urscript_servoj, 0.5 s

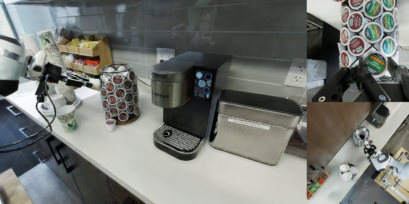R joints -5 -28 23 -154 -86 150 116, 503 79 222, 79 -38 -48, 43 90 -1, 48. Camera 171 -542 462, 70 54 -47, 60 -80 -3
servoj([-0.0818, -0.4922, 0.3961, -2.6861, -1.4972, 2.6241, 2.0328])
rq_move(118)

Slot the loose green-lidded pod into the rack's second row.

servoj([-0.1308, -0.3663, 0.3933, -2.5951, -1.5758, 2.6265, 2.0821])
rq_move(170)
